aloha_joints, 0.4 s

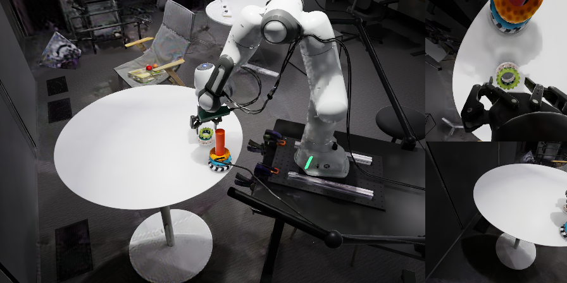R joints 9 23 -13 -138 15 160 35, 489 -50 57, -1 0 -100, 77 64 -1, 88. Camera 82 1045 1045, 24 -70 -67, -95 -32 0
[0.165, 0.398, -0.226, -2.403, 0.256, 2.796, 0.605, 1.00]

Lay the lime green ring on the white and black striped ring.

[0.196, 0.297, -0.272, -2.415, 0.174, 2.714, 0.668, 1.00]
